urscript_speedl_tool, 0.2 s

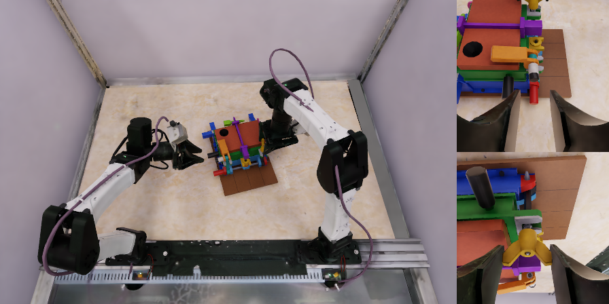R 100 807 482, -1 100 -4, 22 -4 -98, 49. L -115 766 428, 94 25 22, 25 -6 -97, 32. Camera 945, -3 87 49, 100 3 0

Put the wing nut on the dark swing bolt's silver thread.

speedl(in_tool([0.004, 0.004, -0.002, 0.01, 0.01, 0.37]), a=5) # right
rq_move(233) # right
speedl(in_tool([0.000, 0.000, 0.000, 0.00, 0.00, 0.00]), a=5) # left
rq_move(158) # left
